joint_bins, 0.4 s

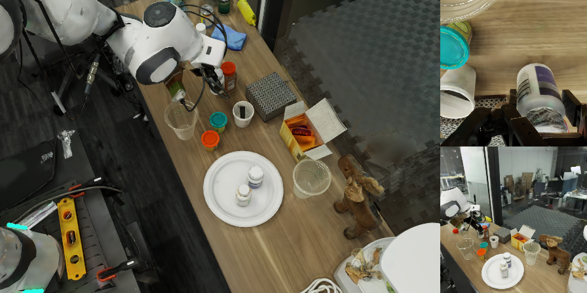R joints 53 43 -24 -115 26 172 11, 611 281 92, 36 2 -93, 0 100 2, 47. Camera 364 -270 948, 18 38 -91, 90 -43 0

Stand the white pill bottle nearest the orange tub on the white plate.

127 126 129 126 128 128 126 22
